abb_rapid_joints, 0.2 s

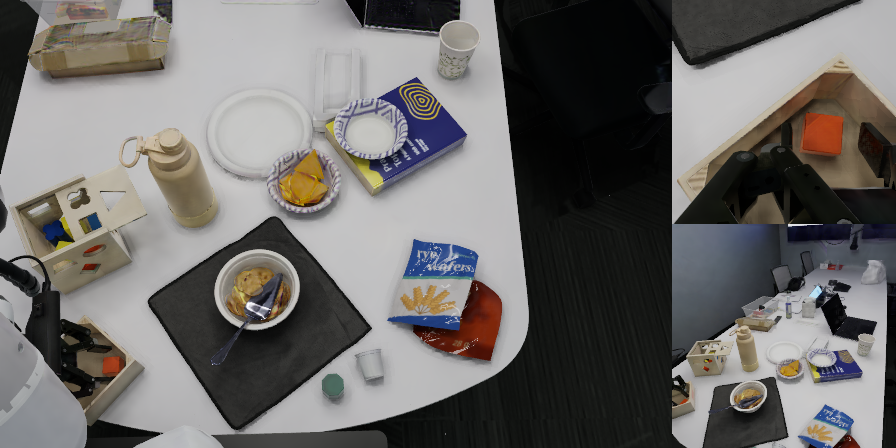R joints 32 36 14 -139 -59 136 0, 264 190 42, 11 -56 -82, -98 -20 0, 52. Camera 12 -212 1087, 45 -1 -90, -2 -100 0
MoveAbsJ [32.0,36.2,14.2,-139.4,-58.9,135.6,-0.1], vmax, fine, tool0;
g_MoveTo 52.4;

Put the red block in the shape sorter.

MoveAbsJ [32.1,38.1,13.9,-137.9,-59.2,136.5,0.4], vmax, fine, tool0;
g_MoveTo 48.4;
